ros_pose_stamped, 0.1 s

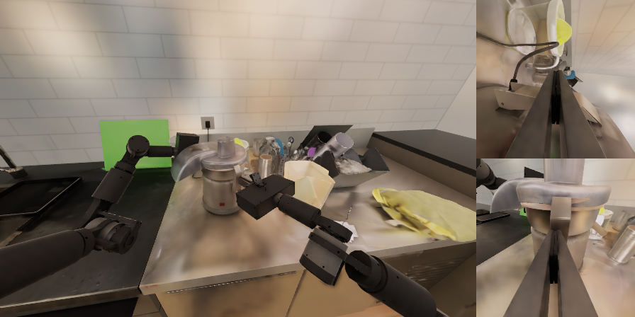R 571 86 201, 65 73 -20, 75 -66 0, 0. L 778 281 195, 69 -67 -27, 20 -18 96, 0. Base. Head 11 29. Camera 141 15 529, 86 17 -48, 20 -98 1
right_pose: {position: {x: 0.5710, y: 0.0861, z: 0.2010}, orientation: {x: -0.706, y: -0.321, z: -0.576, w: 0.258}}
right_gripper: {position: 0.0000}
left_pose: {position: {x: 0.7782, y: 0.2807, z: 0.1952}, orientation: {x: 0.733, y: 0.312, z: 0.235, w: 0.557}}
left_gripper: {position: 0.0000}
base: {forward: 0.0000, left: 0.0000, turn_left: 0.000}
head: {pan: 0.200, tilt: 0.497}

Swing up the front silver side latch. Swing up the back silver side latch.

right_pose: {position: {x: 0.5541, y: 0.0662, z: 0.2207}, orientation: {x: -0.706, y: -0.321, z: -0.578, w: 0.253}}
right_gripper: {position: 0.0400}
left_pose: {position: {x: 0.7849, y: 0.3080, z: 0.2233}, orientation: {x: 0.728, y: 0.312, z: 0.234, w: 0.564}}
left_gripper: {position: 0.0400}
